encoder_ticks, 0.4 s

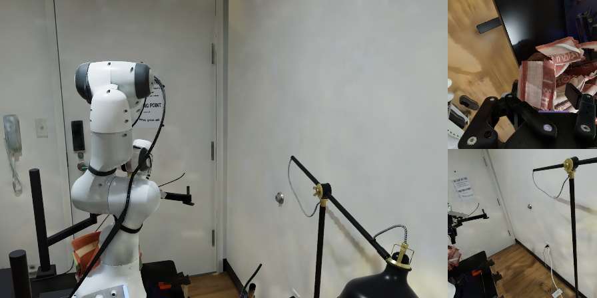R joints 65 0 11 -152 10 129 -91, 46 304 123, -23 -36 -90, -32 -85 42, 75. Camera -24 -1216 850, 26 93 -26, 96 -27 0
2790,2053,2174,313,2165,3515,1013,75

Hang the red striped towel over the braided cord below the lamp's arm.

2794,2090,2179,292,2171,3572,1009,76
